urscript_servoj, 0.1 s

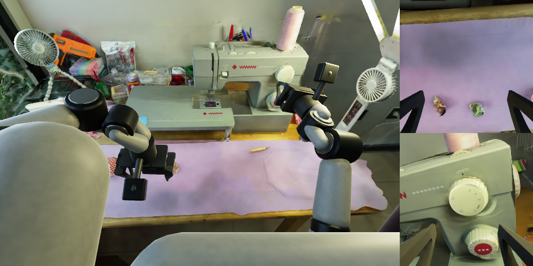R joints 20 0 7 -146 14 43 -6, 569 -206 222, 99 9 -6, 7 -96 -25, 66. L joints -15 79 -21 -140 -31 -48 -83, 344 190 94, -1 3 -100, 1 100 3, 89. Torso joints 560. Base. Camera 65 60 545, 70 0 -72, 0 -100 0
servoj([0.3502, -0.0030, 0.1224, -2.5508, 0.2412, 0.7528, -0.1080]) # right
rq_move(67) # right
servoj([-0.2637, 1.3771, -0.3738, -2.4451, -0.5327, -0.8452, -1.4551]) # left
rq_move(2) # left
set_torso([0.560])
set_base([0.000, 0.000, 0.0000])

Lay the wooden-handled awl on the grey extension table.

servoj([0.3386, 0.0907, 0.1643, -2.5852, 0.2439, 0.8385, -0.1782]) # right
rq_move(65) # right
